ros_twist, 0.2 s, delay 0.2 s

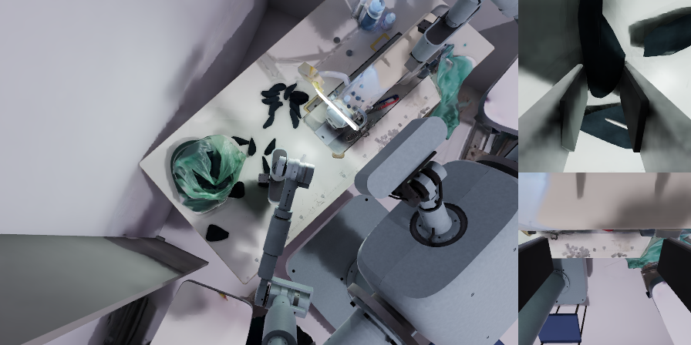R 313 -418 313, 0 -1 -100, -2 -100 1, 88. L 353 70 12, 0 0 -100, 66 -75 0, 27. Camera 257 237 1312, 12 -12 -99, -69 -73 0

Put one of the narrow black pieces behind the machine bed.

right_twist: {linear: {x: 0.000, y: 0.000, z: 0.000}, angular: {x: 0.00, y: 0.00, z: 0.00}}
right_gripper: {position: 0.088}
left_twist: {linear: {x: 0.000, y: 0.000, z: 0.000}, angular: {x: 0.00, y: 0.00, z: 0.00}}
left_gripper: {position: 0.015}
